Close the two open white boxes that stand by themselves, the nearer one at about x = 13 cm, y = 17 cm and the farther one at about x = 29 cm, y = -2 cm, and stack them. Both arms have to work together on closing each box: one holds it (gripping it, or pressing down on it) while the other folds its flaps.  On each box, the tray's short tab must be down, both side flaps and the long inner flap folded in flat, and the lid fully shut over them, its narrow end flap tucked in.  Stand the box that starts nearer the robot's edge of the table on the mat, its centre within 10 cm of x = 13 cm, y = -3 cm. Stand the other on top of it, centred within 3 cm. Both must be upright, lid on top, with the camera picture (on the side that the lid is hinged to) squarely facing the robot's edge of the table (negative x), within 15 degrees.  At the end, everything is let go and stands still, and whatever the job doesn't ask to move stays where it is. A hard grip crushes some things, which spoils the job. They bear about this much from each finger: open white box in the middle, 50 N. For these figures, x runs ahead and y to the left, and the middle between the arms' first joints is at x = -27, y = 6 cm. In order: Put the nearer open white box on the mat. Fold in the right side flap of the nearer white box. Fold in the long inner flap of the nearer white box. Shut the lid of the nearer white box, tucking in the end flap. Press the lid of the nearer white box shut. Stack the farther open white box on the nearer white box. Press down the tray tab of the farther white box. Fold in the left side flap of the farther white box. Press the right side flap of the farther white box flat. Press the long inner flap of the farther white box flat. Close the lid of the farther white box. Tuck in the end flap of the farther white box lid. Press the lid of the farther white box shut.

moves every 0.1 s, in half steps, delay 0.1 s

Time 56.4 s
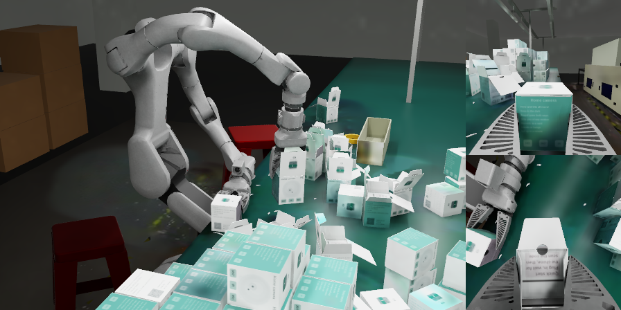C520 R544671664497599514598500518094e473552626 L495702662478507403402499522097e477645800

R474484488498540501500e473472478
R471488489500542500500e472478476
R469488492500542500500
R467490491498542501500
R467492491498540501500
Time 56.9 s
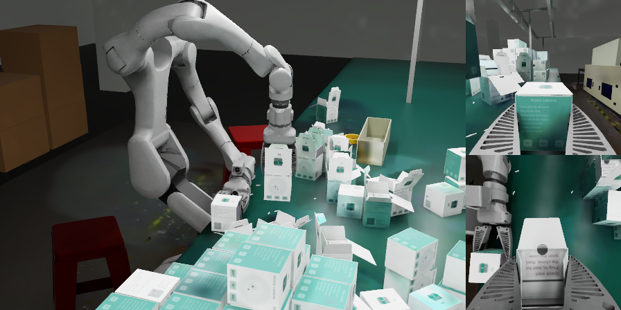C520 R537668663502599514598500482094e467545622 L495702662478507403402499522097e477645800

R464496489500540500500
R465496491500540500500e476500475
R462496490499540503500e478506474 L500500500500500500507
R458502490499542503500
R456504490501542502500
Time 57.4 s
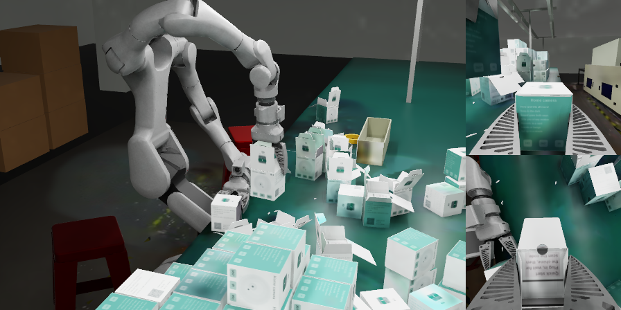C520 R530667662508599512586499449094e462543617 L495702662478507403402499522097e477645800

R459500491501540502500
R462498490499538503500
R463498492498538501500
R461498491500540500500e474500480
R463498492500540500500e473500478
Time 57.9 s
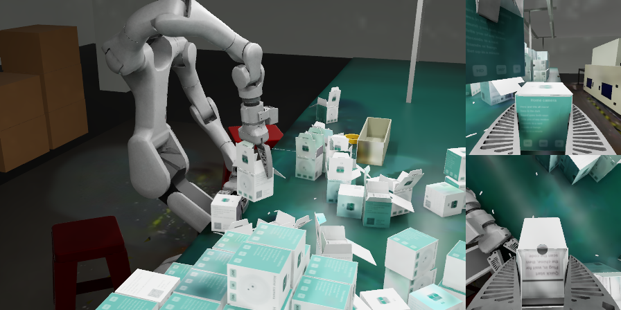C520 R520668661511599508562500422094e457542613 L495702662478507403402499522097e477645800

R466498495500540500500
R467498497500538500500
R469498496502538499500
R469498496502540499500
R469496496502540499500
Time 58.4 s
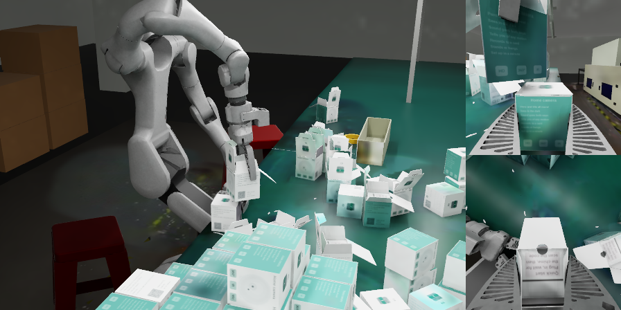C520 R510668659513599504531500405094e450540609 L495702662478507403402499522097e477645800

R470496498500540500500
R470496498499540498500
R467498497499540498500e467506480
R467498497502540499500e469510479
R468500499502538499500
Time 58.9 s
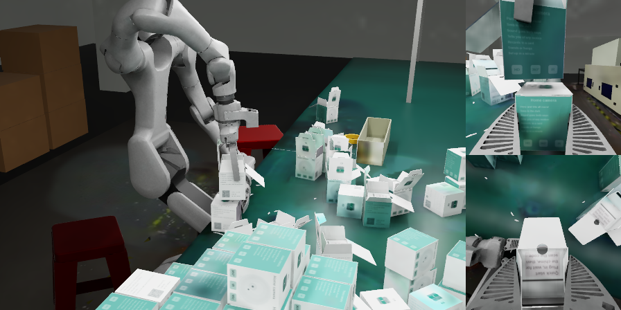C520 R502668658514599499496499400094e444539606 L495702662478507403402499522097e477645800

R480500499502524499500
R491508499502512499500
R493516498500508500500
R491520499501508502500
R489518500501506502500
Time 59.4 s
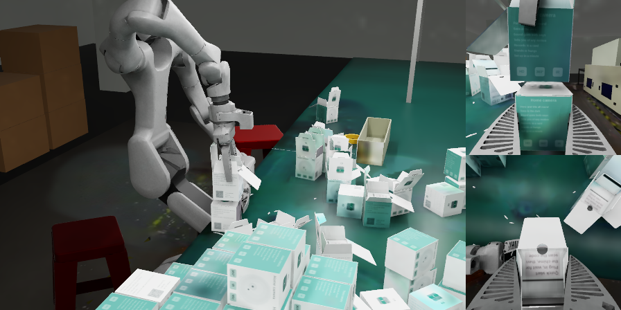C520 R499669658515599497481500402094e441540604 L495702662478507403402499522097e477645800

R490516501
R490516501501504502500
R493514498
R495512498
R496514499
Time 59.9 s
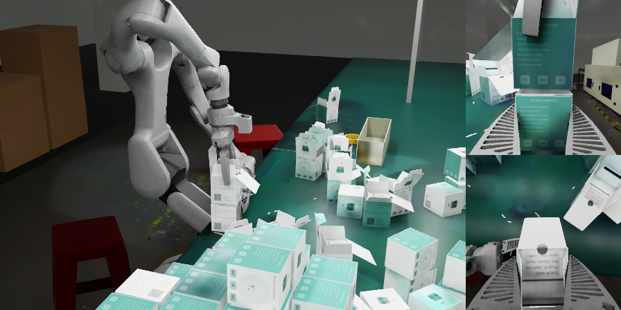C520 R498672658514599497478500402094e442541604 L495702662478507403402499522096e477645800

R496510499
R496506501
R496504501
R498504501
R498504501
R498504501
hold
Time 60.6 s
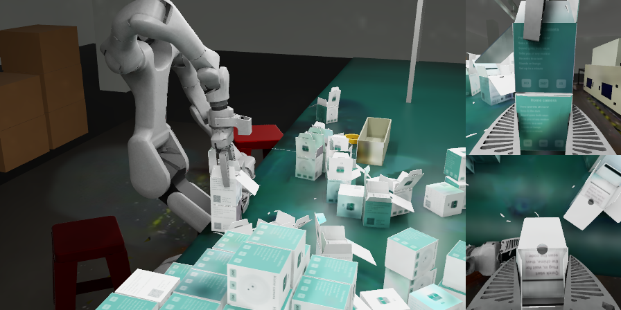C520 R497673658514599497478500402094e442542604 L495702662478507403402499522096e477645800

hold
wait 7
R500500500500502500526 L500500500500500500524
R500500500500502500526 L500500500500500500523
R498500501500500500516 L500500500500500500515
hold
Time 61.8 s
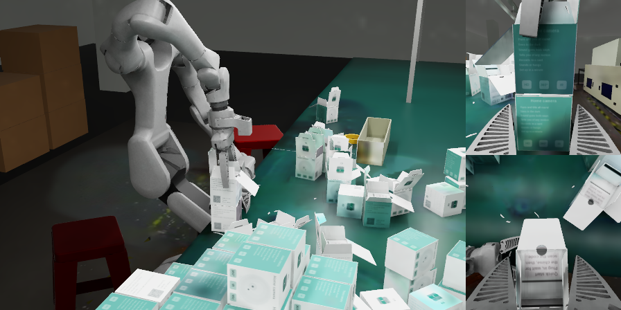C520 R498673658514599497477500403117e442542604 L495702662478507403402499522116e477645800

hold
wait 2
R501458497499496496500 L502474518500502500500
R504416494499490492500 L505448538500504500500
R510424492499478492495 L506438534
R516450490500472494495 L499438520
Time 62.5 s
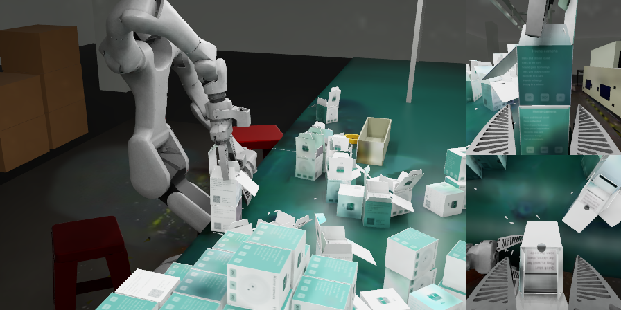C520 R497664657517599497483500401118e436539603 L496694666477507403403500523118e477642805

R514470493501476496493 L500448511
R514472493501474496493 L497448499
R516472490500466494493 L495440487
R510480492499478496493 L497462491
R508482493499478498493 L493490481
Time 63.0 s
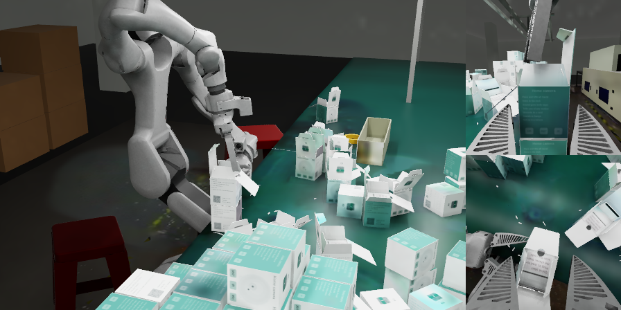C520 R501657655521598502507501400104e429538602 L495679665477507403403500523118e478636814

R514476491501468496493 L492498465
R510474488502462493493 L492498473
R507476489502462493493 L499498490
R502478489504464494493 L499502498500502500495
R502480487504464494493 L500504500500502500495
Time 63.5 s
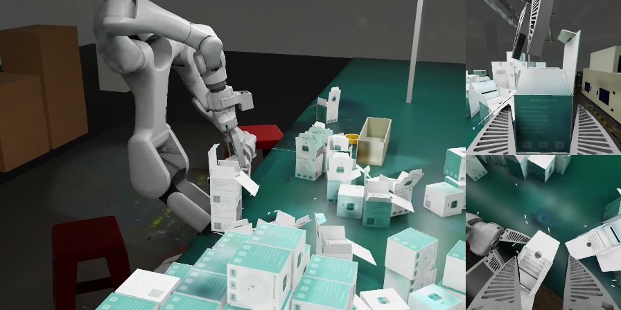C520 R503652653524597510536500407090e425542599 L494677661477507403403499523117e478637812

R497480486505464496493 L500504500500500500493
R493484487505466496493 L500500500500500500493
R491488486505466496493 L498500501500500500493
R490488489505464496493 L498500501500500500493
R486488490506464498493 L498502501500500500493
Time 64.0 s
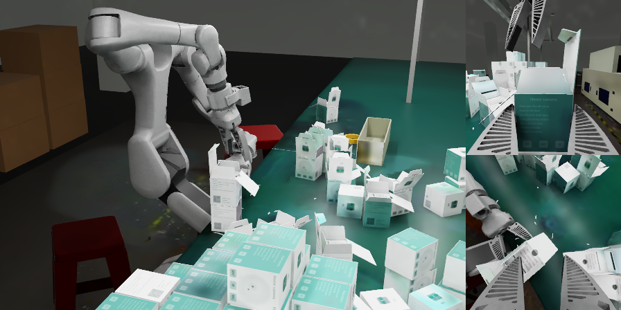C520 R504648649524595521565500424076e417553595 L494678661476507403403499524105e478637812

R486488490508466499493 L500502500500500500493
R489486493508466499493 L500502500500500500493
R491482493508464497493 L500502500500500500493
R488482491508464499493 L500502500500500500495
R488482490509464501493e492486503 L500502500502500499495
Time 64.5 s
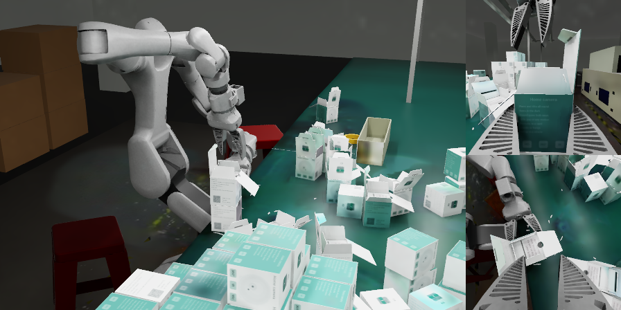C520 R499646646515593533586504449062e411561593 L494678661476507403403499524100e478638812

R487486488508466504493e503472503 L500502500502500499507
R493482486505472502493
R489490487503478503493
R491500493501488504493
R494500494501490504493e510478503
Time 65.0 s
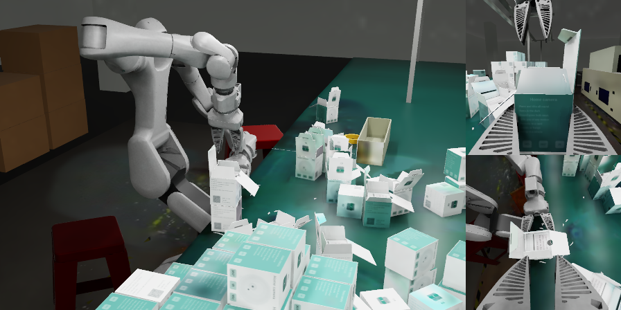C520 R496643644503591541596510472048e411558594 L494678661476507403403499524100e478637812

R492498494501488504493e510474505
R492494494503488501493
R492494496503488501493
R494496494501488502493
R494498494501488504493
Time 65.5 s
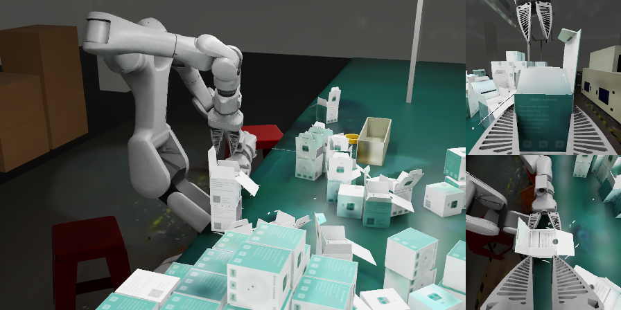C520 R493643643496590543598513482034e413555594 L494678661476507403403499524100e478637812

R496500495501492502493e510486503
R501502496500498500493e503486503
R504496499499500498493
R504494499499500498493
R503496501500500500493
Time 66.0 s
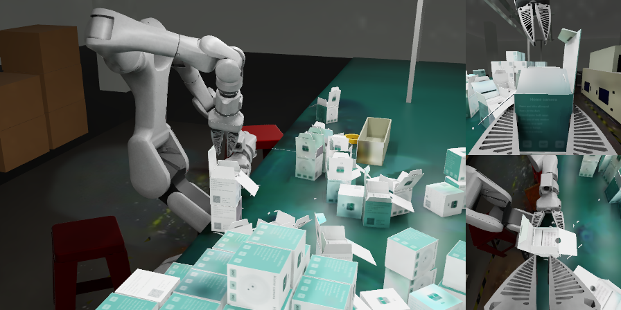C520 R492643642493590543598514486020e415553594 L494678661476507403403499524100e478637812

R503498501500500500493
R500498500500500500494
R500500500500500500495
R500500500500500500495
R500500500500500500495
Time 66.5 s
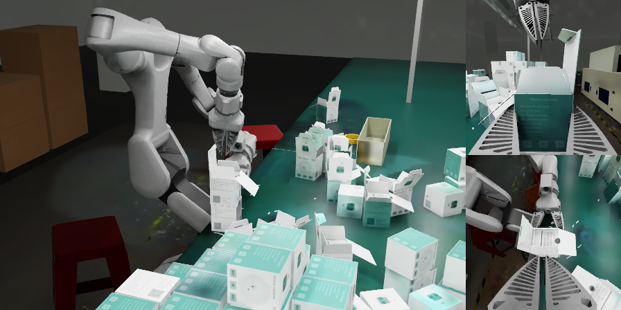C520 R493643642493590543598514486005e415552595 L494678661476507403403499524100e478637812

hold
hold
hold
R501512527496498508500
R504524554493498517500
R497534552490496520500
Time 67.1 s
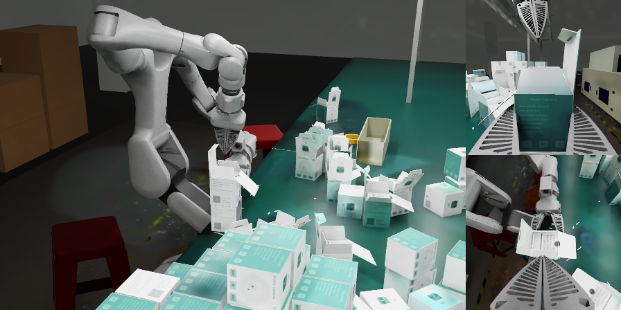C520 R494643646491590542598516487000e419550595 L494678661476507403403499524100e478637812

R480542545490496519500
R469542549493498515500
R471532538496498512500
R463532528496500506500e512486509
R454536527e492490501
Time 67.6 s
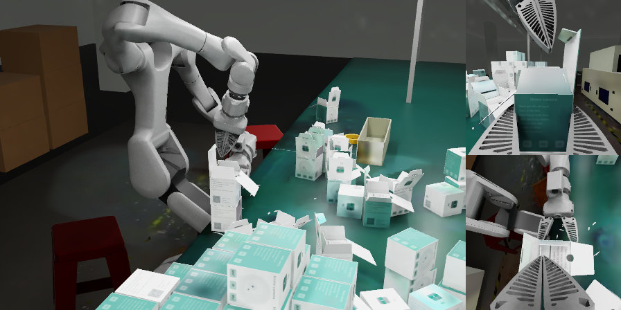C520 R489651658479590537596527488000e433545599 L494678661476507403403499524100e478637812

R464524519
R489528506
R501536497
R503538497
R501524497
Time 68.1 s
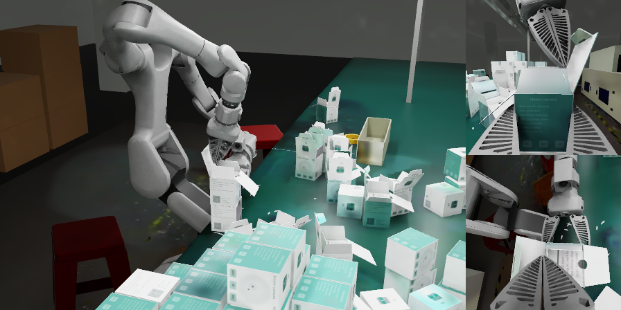C520 R485659662479591537595527487000e433546599 L494678661476507403403499524100e478637812

R507518495
R513516493
R515514495
R511512496
R509512497
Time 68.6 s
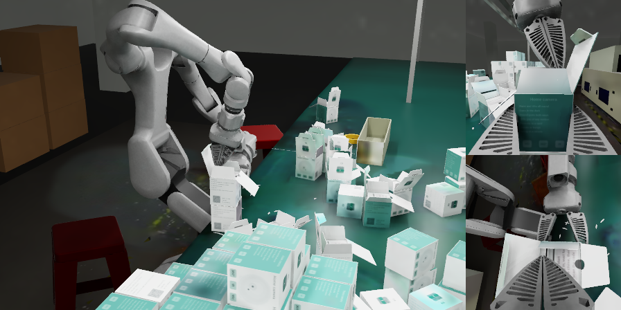C520 R487662661479591537595527487000e436547599 L494678661476507403403499524100e478637812

R509512497
R509510497
R509510497
R507508495
R505506496
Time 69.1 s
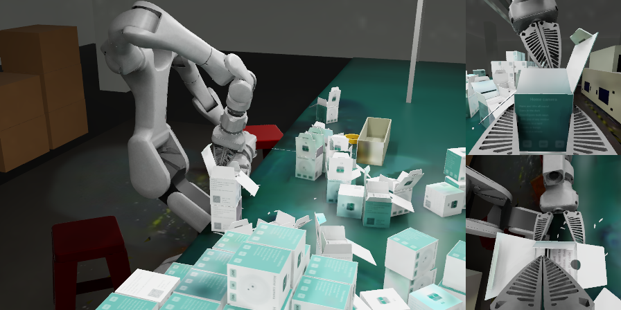C520 R489664660479591537595528487000e438548599 L494678661476507403403499524100e478637812

R504504499
hold
hold
hold
hold
R501504497
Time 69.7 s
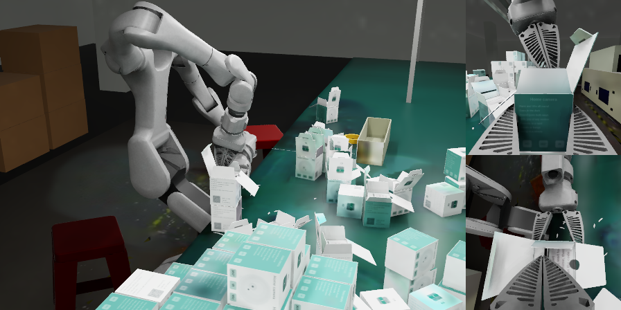C520 R489665660479591536595527487000e438549600 L494678661476507403403499524100e478637812

R501508497
R500508500
R500508500
R500508500
R500510500
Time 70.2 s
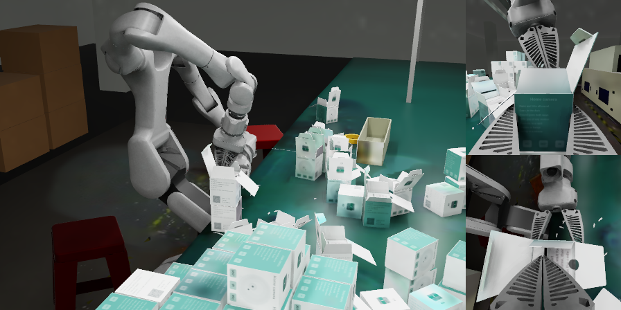C520 R489666660479591536595527487000e439549599 L494678661476507403403499524100e478637812

R500500500
R500500500
R500498500
R499496498
R499496498
R499496498
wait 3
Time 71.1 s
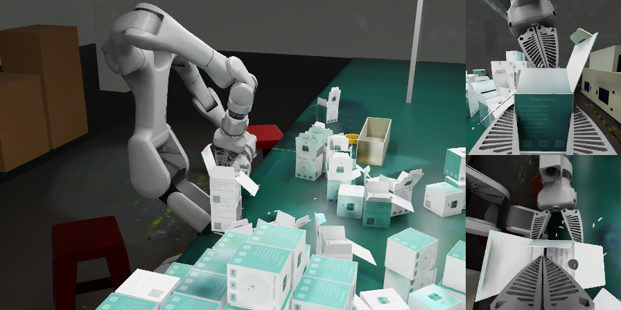C520 R490666660479591536595527487000e438549599 L494678661476507403403499524100e478637812

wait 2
R506464494498500488500
R514428486495500474500
R520420467492500467500
R517430452493500469500
R509464442495502474500e395548478
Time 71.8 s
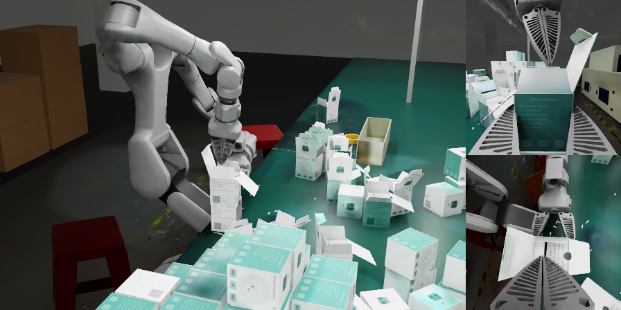C520 R490655655493594533599512488000e424546597 L494678661476507403403499524100e478637812

R500492436497502480500e405576479
R497502463500504489500
R509518495502502493500
R506548504
R504550528
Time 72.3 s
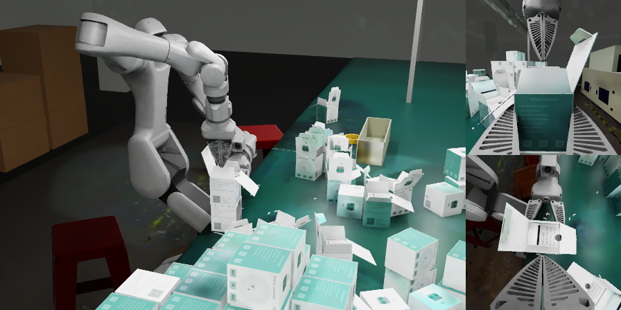C520 R491656645505595530599499486000e409556594 L494678661476507403403499524100e478637812

R505538549e540516494
R504534554e547514496
R495538553502502506500
R492532532
R492524513
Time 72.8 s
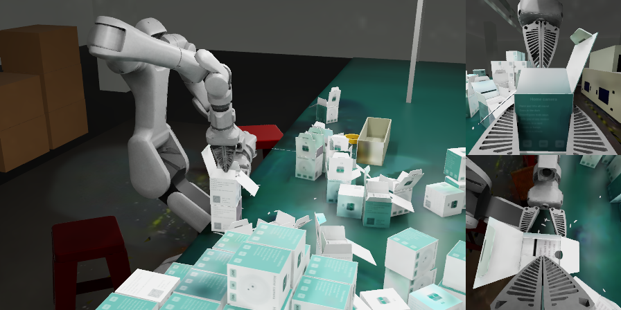C520 R494664656505595531599499487000e417558593 L494678661476507403403499524100e478637812

R497512503
R499506503
R500468506501502508500
R500432511502502512500
R505428520501502508500e524472508
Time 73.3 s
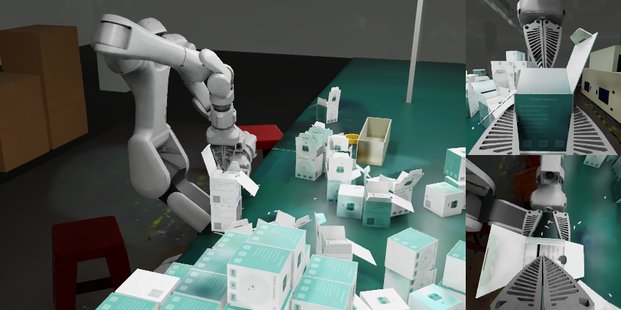C520 R493662658501595532599503487000e421556594 L494678661476507403403499524100e478637812

R511434532499502504500
R511470549499502498500
R513498561497500492500
R505508545
R499532520497500499500
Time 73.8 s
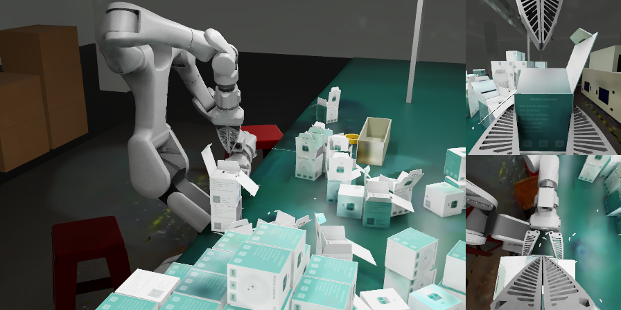C520 R497651669503595531599501487000e428550596 L494678661476507403403499524100e478637812

R500554511e517532494
R491554493e500540489
R487544475
R490526478
R492518484
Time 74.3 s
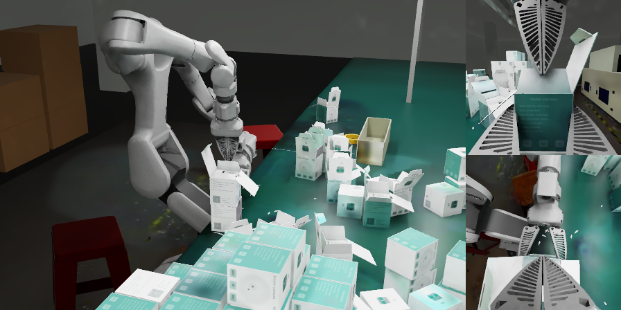C520 R496661668504595530599500487000e429555595 L494678661476507403403499524100e478637812

R494516483
R495512487
R498508488
R500506489
R501506491
